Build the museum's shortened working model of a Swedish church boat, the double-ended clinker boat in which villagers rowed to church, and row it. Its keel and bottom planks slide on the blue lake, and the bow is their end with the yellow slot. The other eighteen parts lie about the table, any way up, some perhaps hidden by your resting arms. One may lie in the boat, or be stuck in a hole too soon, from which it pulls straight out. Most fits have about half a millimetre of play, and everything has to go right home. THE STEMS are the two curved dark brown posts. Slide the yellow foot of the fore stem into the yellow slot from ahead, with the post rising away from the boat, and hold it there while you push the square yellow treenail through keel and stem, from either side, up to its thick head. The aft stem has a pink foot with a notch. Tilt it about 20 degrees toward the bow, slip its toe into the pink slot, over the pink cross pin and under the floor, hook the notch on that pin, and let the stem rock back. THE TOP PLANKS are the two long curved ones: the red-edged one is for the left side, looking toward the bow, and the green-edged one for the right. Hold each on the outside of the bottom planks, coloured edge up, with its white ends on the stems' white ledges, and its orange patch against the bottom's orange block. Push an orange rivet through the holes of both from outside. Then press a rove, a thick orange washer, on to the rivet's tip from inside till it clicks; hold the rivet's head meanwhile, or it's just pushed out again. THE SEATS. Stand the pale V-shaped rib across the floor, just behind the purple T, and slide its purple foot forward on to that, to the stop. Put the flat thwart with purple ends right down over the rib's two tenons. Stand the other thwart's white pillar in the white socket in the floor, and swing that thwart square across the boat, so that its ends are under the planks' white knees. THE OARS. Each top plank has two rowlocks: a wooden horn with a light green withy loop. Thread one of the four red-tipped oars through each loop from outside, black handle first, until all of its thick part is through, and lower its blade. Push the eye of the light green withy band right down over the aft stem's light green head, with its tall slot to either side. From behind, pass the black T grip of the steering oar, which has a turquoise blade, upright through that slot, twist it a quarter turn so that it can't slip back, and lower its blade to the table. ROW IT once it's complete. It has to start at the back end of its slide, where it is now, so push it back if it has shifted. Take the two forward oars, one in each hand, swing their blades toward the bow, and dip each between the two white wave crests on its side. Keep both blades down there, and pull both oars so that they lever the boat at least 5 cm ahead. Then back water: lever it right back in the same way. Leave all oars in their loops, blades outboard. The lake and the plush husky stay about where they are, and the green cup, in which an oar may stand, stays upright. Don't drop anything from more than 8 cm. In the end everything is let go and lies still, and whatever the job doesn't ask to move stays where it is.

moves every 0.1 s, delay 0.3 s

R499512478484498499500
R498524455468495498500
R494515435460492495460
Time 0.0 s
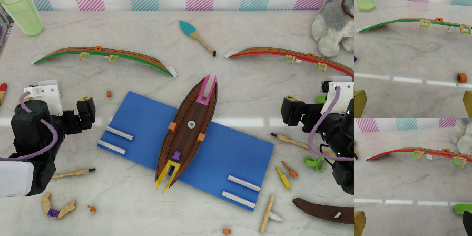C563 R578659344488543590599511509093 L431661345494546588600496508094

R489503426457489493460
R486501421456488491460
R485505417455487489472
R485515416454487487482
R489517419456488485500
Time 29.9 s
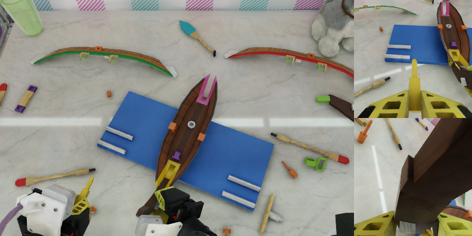C563 R487661286433537565528432568032 L457638280529551581594501466010

L513496499484520537491
L515500501480523537491
L516503502476525534491
L518505503473527531491
L520507503470530526491
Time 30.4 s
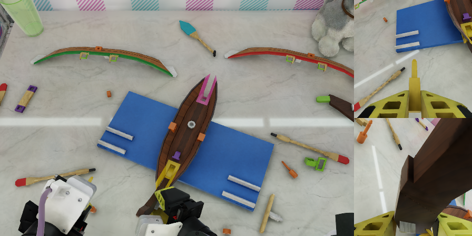C563 R487661286433537565528432568032 L456637281513569572584530456010

L521509504468531522491
L520510504466533516491
L521511503464534512491
L522511504462535504491
L522513503460535499491
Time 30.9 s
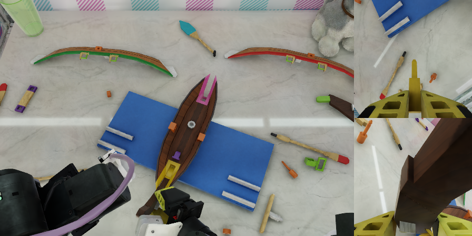C563 R487661286433537565528432568032 L460641286493590543555540427010

L522515503461535491491
L524515503462535485491
L526515504465534477491
L528514506468532470491
L529514507473529463491
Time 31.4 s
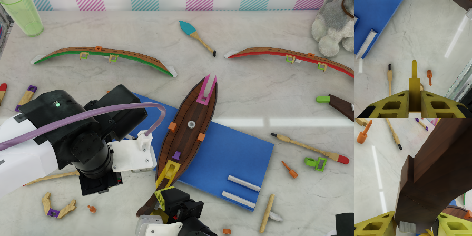C563 R487661286433537565528432568032 L465646293492599508527510404010

L529513509478526458491
L530513511484523453491
L531513515491519449491
L531514518498515447491
L530514520504511446491
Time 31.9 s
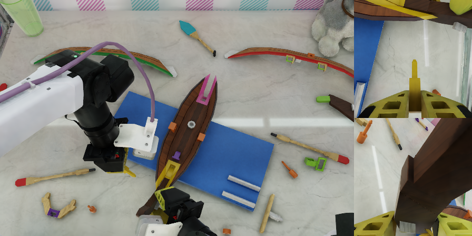C563 R487661286433537565528432568032 L471656301519593468488470405010

L525516515507506449491
L521518511508502453491
L517515506507499461491
L514511505506497467491
L510506500502497476491
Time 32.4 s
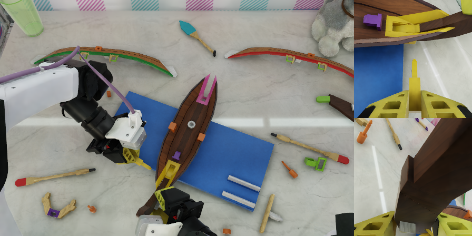C563 R487661286433537565528432568032 L476665308558572461460484410010

L507504497498496483491
L506500496496496488491
L506498495494497490491
L506497496494497491491
L505497496493497492491
